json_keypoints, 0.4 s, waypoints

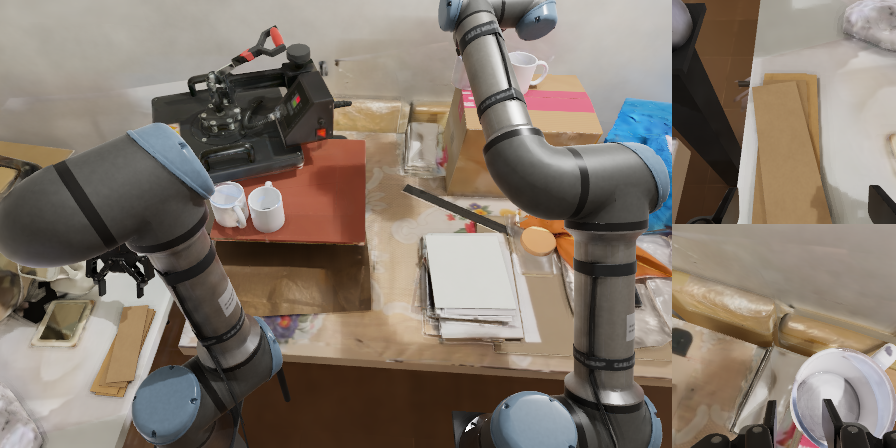R 882 -263 379, 40 17 -90, 34 -94 -3, 34. L 265 541 75, -65 0 -76, 0 100 0, 87. Camera -202 1 968, 63 5 -78, 7 -100 0
{"right": {"points": [833.7, -283.5, 487.3, 872.5, -237.4, 380.0, 890.9, -288.3, 378.5]}, "left": {"points": [342.8, 541.1, 166.6, 264.8, 594.9, 75.4, 265.3, 487.6, 74.9]}}

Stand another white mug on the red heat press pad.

{"right": {"points": [849.8, -277.2, 449.2, 889.6, -232.0, 341.9, 908.1, -283.1, 341.0]}}
